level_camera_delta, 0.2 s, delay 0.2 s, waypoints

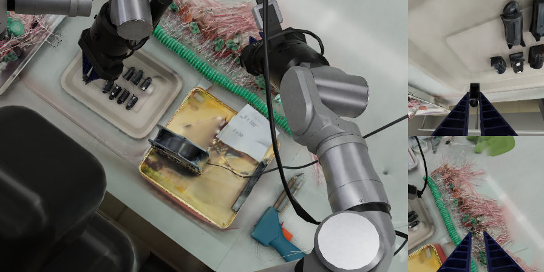R 103 978 371, -29 71 64, 91 1 41, 20. L -263 1152 344, -43 87 -23, 55 5 -83, 15. Camera 1197, 0 98 17, 100 0 0

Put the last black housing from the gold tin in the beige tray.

R500500500500500500499 L500508505499497506492
